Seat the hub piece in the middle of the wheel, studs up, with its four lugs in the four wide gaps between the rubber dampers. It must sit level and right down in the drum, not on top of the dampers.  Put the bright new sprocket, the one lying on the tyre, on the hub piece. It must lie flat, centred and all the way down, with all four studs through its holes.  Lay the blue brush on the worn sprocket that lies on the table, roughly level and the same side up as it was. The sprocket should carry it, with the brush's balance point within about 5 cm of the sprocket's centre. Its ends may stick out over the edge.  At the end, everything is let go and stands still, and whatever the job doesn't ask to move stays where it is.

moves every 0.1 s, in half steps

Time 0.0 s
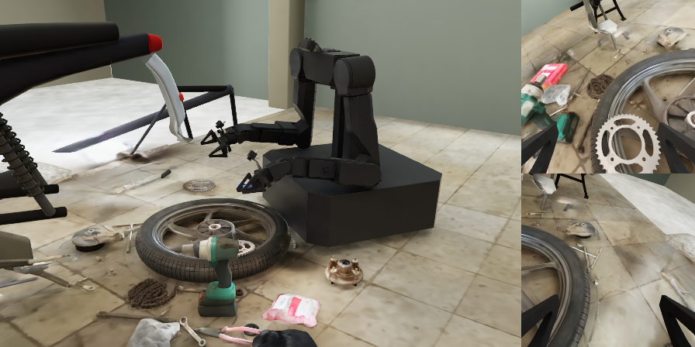C520 R440652744412535468457470585099e545648803 L481656634414539467479531593099e600648656

L527510490503502492500
L553520483505504485500
L575526469503502480500
L577524468502502482495
L571518474502504484495
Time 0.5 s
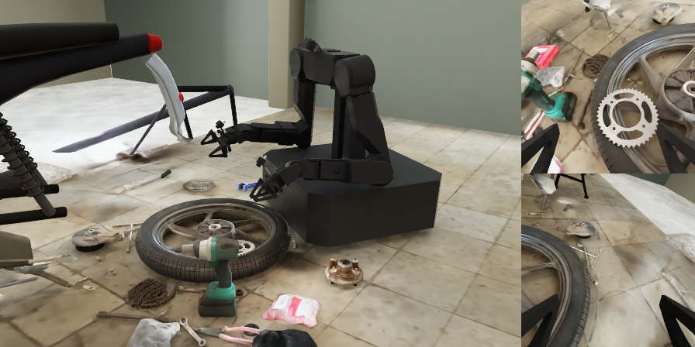C520 R440652744412535468457470585099e545648803 L494663630420553473486528595096e610644651

L571520472502504482500
L571520472504504482500
L571520472502504482500
L573522475502504482500
L571522474502504482495
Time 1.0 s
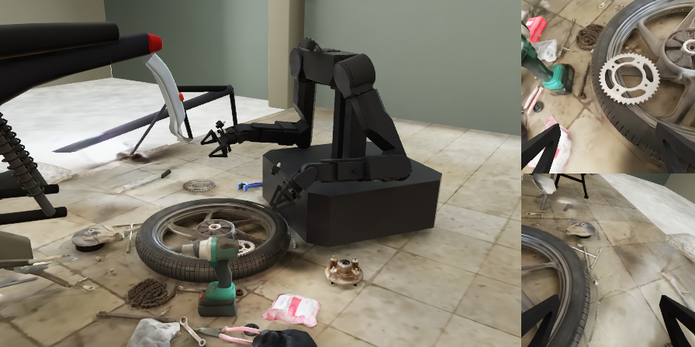C520 R440652744412535468457470585099e545648803 L511669625428566480495524597094e623636644

L573522473503504480495
L571520472503504480500
L571522472502504482500
L571524474504504482500
L575528474506502479500
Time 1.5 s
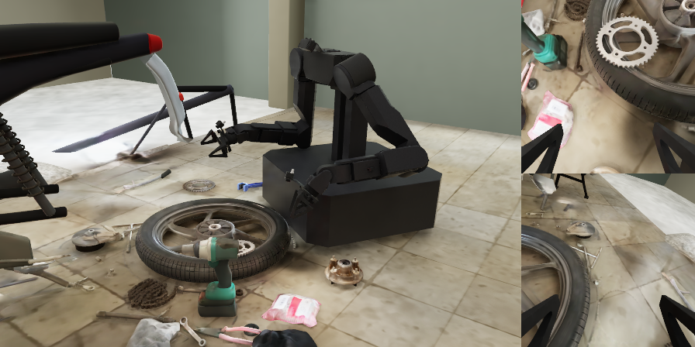C520 R440652744412535468457470585099e545648803 L527673620438577487503519598090e633626637

L575530469504502478495
L577534468504502478495
L579534469504502478500
L579532469504502478500
L577532468504502478500
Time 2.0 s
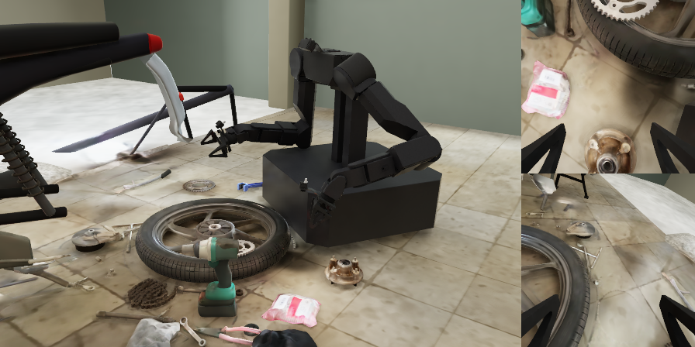C520 R440652744412535468457470585099e545648803 L543679615451587493510514599085e640616632

L578532466504502478500
L579532469506502479494
L580532467504502478494
L577532468504502476500
L572538471506502479500
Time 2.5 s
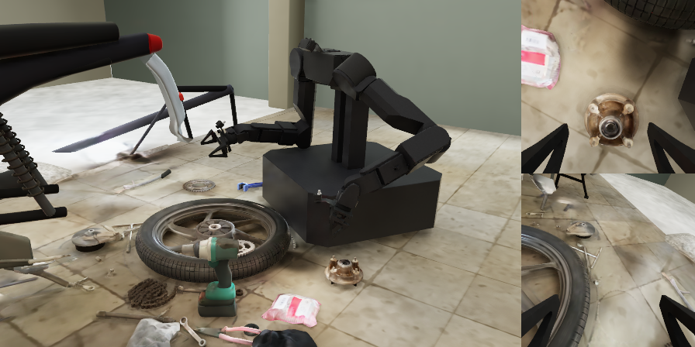C520 R440652744412535468457470585099e545648803 L560686609466594500516506599079e643607627

L568546469504502482500
L568550476504500482500
L550536484501500485500
L539532491500500489500
L532532492501502492500
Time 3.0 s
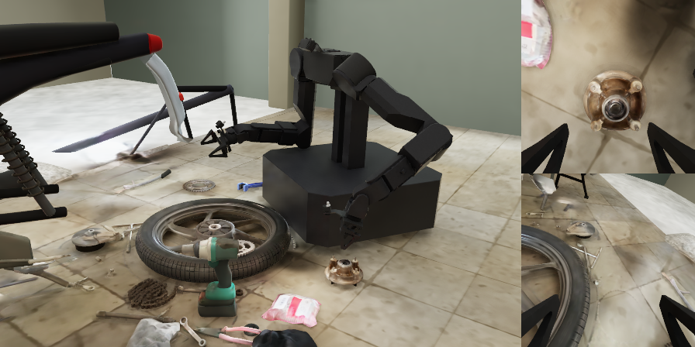C520 R440652744412535468457470585099e545648803 L569693605473596502517502599079e643604624

L535536491501502490500
L527530489501500492500
L517522487
L507516486497500497500
L504514489
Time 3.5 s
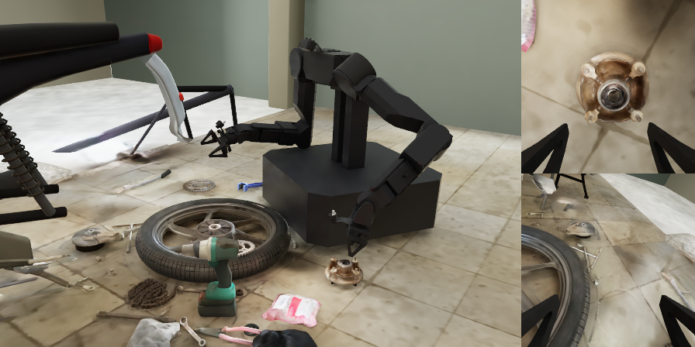C520 R440652744412535468457470585099e545648803 L575699604478597504517500599079e642604624

L504514489499502497500
L508514490
L507514487
L501508490
L499504491
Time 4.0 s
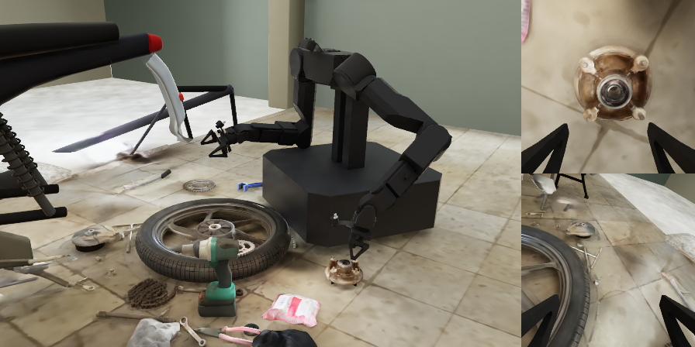C520 R440652744412535468457470585099e545648803 L577701604479598504517500598079e642605623

L494502492
L494502492
L496502492
L496502492
L498500495
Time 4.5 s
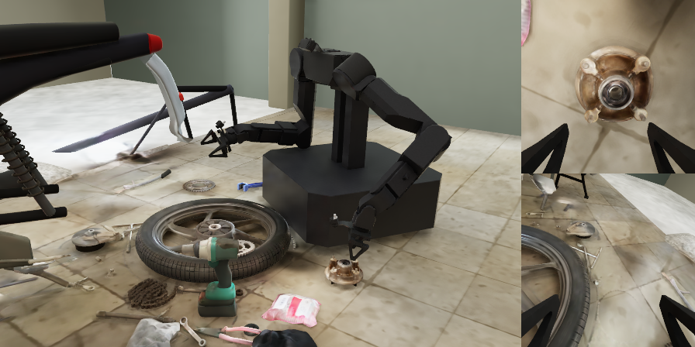C520 R440652744412535468457470585099e545648803 L576701603479598504518500598079e641605623

L498500495
hold
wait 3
L490518509501498498495
L481534517501498498495
L483528517
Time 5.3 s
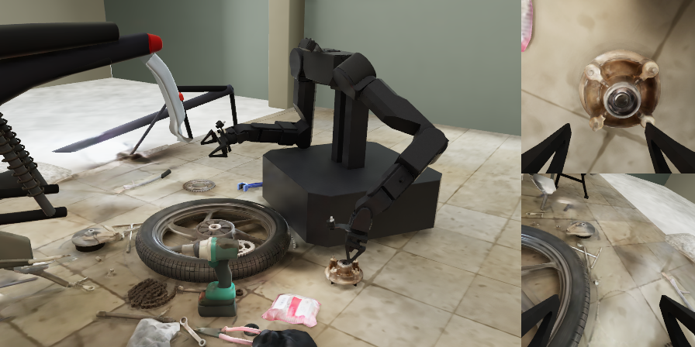C520 R440652744412535468457470585099e545648803 L574704603480598502519502598074e639608622

L491530524504496499500
L496534524503494499500
L487532523504494501500
L492526523
L499522515
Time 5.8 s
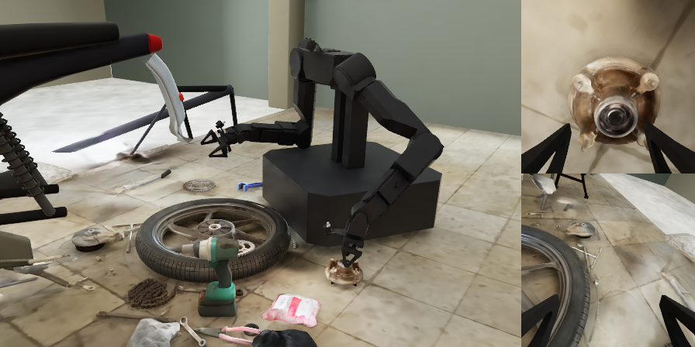C520 R440652744412535468457470585099e545648803 L572709605480598502517501599074e636612624

L500520513
L499522515
L499522515
L499522515
L499520515
